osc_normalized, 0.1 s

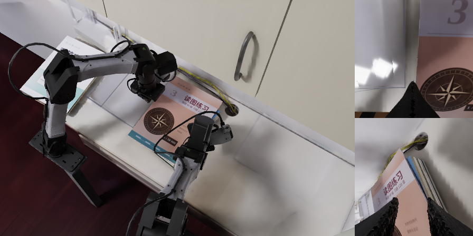R 333 -153 109, 72 23 -66, -40 -64 -66, 41. L 316 71 96, 0 -1 -100, 5 -100 1, 0. Camera -168 -391 1266, 37 26 -89, 58 -82 0

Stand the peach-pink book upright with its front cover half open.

[0.000, 0.000, 0.000, 0.000, 0.000, 0.000, 0.14, 0.000, 0.000, 0.000, 0.000, 0.000, 0.000, 1.00]
